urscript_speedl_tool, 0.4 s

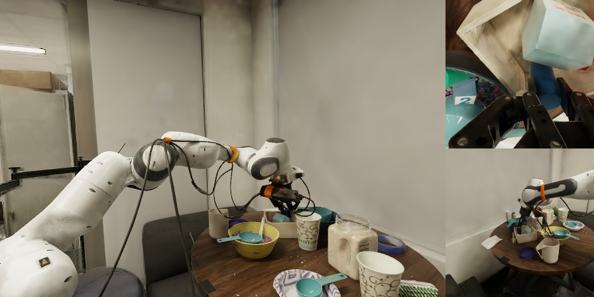R 267 342 913, 21 94 29, -82 1 57, 29. Camera 406, 0 6 100, 100 2 0

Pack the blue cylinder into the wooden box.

speedl(in_tool([0.002, 0.000, 0.007, -0.01, 0.00, 0.00]), a=5)
rq_move(254)
